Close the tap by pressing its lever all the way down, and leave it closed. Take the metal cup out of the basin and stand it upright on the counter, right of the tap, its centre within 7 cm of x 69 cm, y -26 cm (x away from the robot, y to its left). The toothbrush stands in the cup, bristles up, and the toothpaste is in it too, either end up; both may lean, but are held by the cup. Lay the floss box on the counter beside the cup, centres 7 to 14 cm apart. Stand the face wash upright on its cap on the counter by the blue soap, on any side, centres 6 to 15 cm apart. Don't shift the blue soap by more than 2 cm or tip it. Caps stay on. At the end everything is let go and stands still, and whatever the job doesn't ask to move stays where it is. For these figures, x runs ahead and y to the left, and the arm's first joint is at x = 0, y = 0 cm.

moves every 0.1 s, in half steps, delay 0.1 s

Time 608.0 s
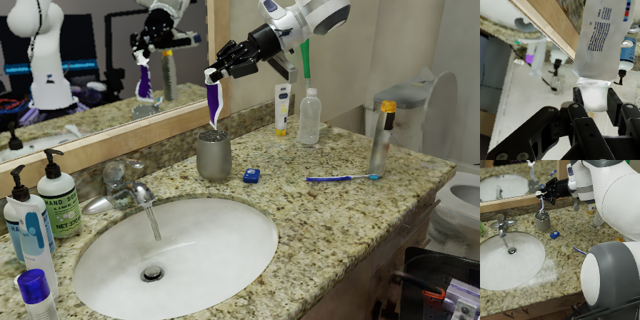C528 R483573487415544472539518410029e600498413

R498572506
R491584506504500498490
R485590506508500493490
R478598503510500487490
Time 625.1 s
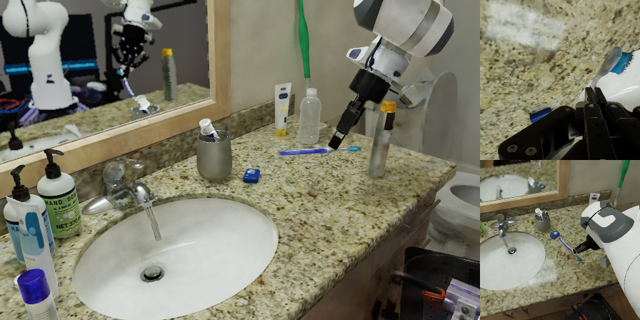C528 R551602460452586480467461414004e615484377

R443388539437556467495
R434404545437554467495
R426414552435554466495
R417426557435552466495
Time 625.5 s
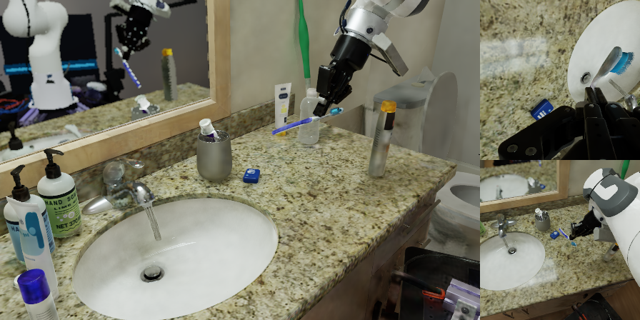C528 R541586464455582465442443442004e611485384

R410432563435552466495
R398440566435552466495
R388444569434554468495
R381448571434554468495
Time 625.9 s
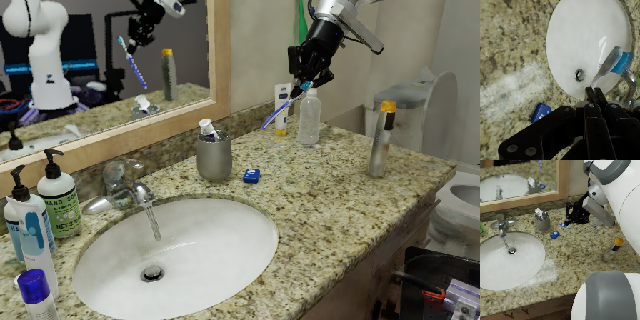C528 R529579471455575451423440478004e604490399

R379452571434552468495
R377456570434552468495
R377460570433552469495
R385466566437548470495
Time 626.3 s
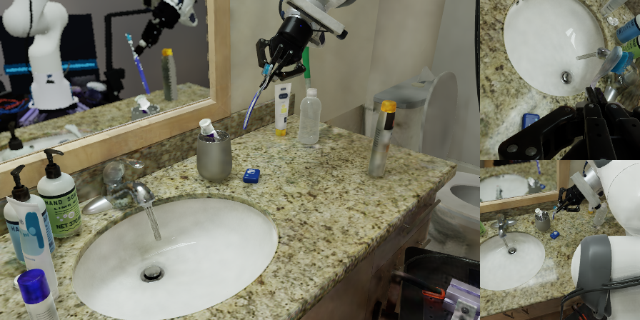C528 R512576480449563441416450519004e595501415

R392468564440546473495
R409470554449538474495
R422468547457532478495
R450466530470520483495
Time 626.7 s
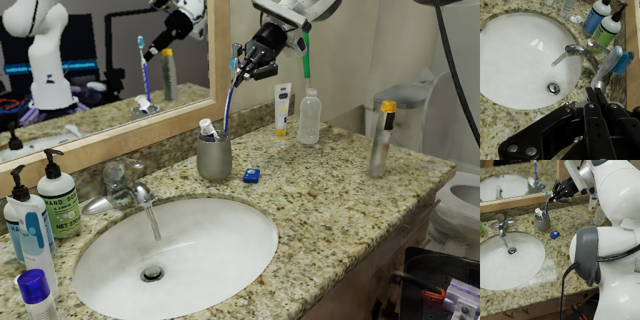C528 R496577488442552437419469549004e589514427

R471460518483512490495
R488458509490506493495
R495454504495504494495
R497452500495502494495
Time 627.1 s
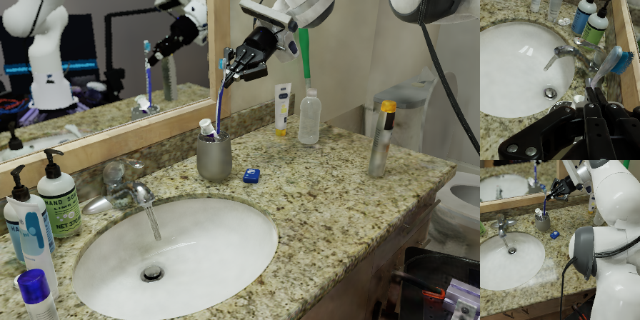C528 R492578491440549437421476556004e586521431

R498454499495502494495
R500462500496502495495
R503478500
R506492499
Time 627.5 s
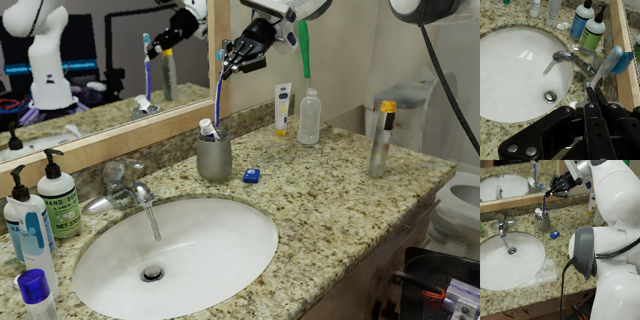C528 R491573492441549436421478557004e586521431

R507500498
R507504498
R505506496
R502504497
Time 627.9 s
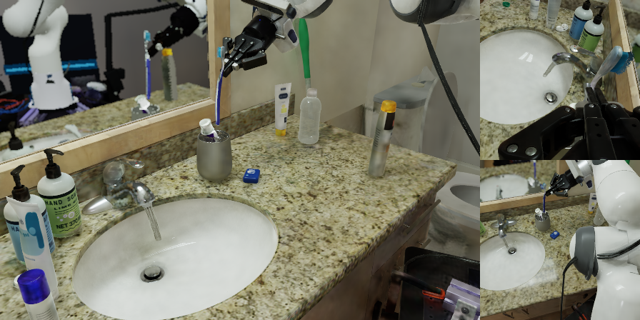C528 R491572492441549436421479557004e587521432

R501504496
R501502496
hold
hold
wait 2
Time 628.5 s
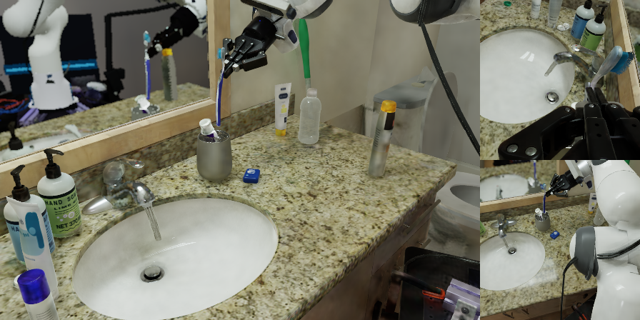C528 R492573491441549436421479557004e587521432

hold
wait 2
R500516500
R502536501
R502554501
